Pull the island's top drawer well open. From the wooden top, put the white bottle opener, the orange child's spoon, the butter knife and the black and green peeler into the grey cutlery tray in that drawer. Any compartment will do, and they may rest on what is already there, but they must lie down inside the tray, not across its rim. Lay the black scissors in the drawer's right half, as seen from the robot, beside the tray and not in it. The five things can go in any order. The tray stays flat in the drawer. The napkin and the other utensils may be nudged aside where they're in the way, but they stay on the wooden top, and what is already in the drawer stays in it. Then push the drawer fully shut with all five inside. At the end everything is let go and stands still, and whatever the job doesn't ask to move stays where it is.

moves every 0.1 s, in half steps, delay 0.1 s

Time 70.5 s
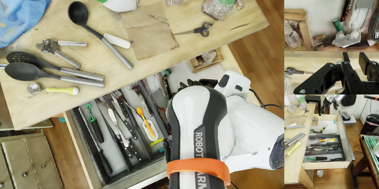C581 R540641289479582552408500461025e508535163

R587488678517506506507
R580506684517506506511
R576522685516508508505e565648613
R563532665514508509507e566646600
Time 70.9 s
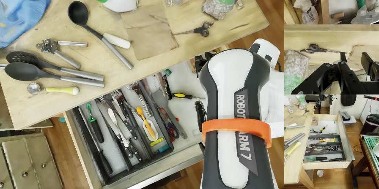C581 R551634310478576561407502463038e513545173

R554536645512508509500
R546534619510506508505
R538528601508506507500
R529524583505506508500
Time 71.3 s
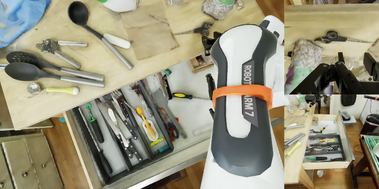C581 R557635326477572565406502465042e519559182

R525522571505506508500
R522524557504504508500
R522526546504504508500
R517528534502504507500
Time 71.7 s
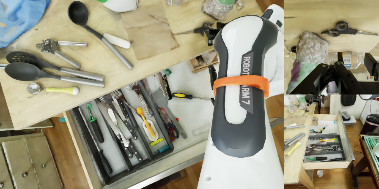C581 R559635333477570567406502465043e521566186

R515528524500504506500
R512528519500504506500
R509526516498504506500
R510526512498504506500
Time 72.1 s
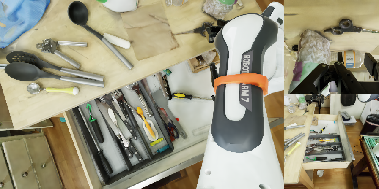C581 R560635335477570568406502466043e523570187

R511526510498504506500
R511524510
R507514509
R502502507
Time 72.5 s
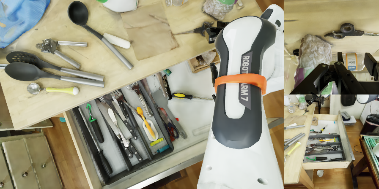C581 R561639335476570568405499467043e524572188

R498494506
R495492502
R496494499
R499500496
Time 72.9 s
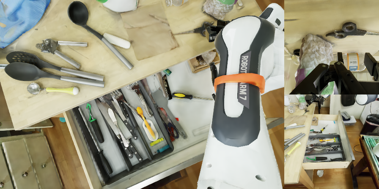C581 R561638337476569568406500467043e525574188

R499502496
R499502496
R499502496
R499502496
R499502496
R499502496
R499502496
R499502496
R499500496
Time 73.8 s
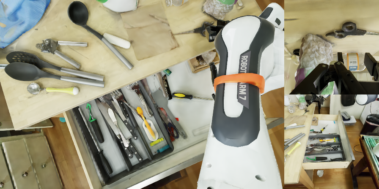C581 R561639336476570568406500467043e525574188

hold
R499496497
R499496497
R499496497
R499512504502498501500
R497530509506496502500
R498546512508494503500
